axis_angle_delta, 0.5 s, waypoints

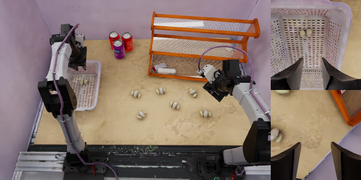R 335 -326 123, 48 2 -87, 67 -65 36, 59. L 447 362 158, 35 1 -94, 3 -100 0, 36. Camera -158 29 963, 51 5 -86, 3 -100 -4

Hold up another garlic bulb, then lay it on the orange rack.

right position: -6.9 5.6 -6.0; rotation: -0.02 0.57 0.82 44.1; gripper: 6.0
left position: 0.1 0.0 -0.3; rotation: -0.08 1.00 -0.01 0.2; gripper: 3.6
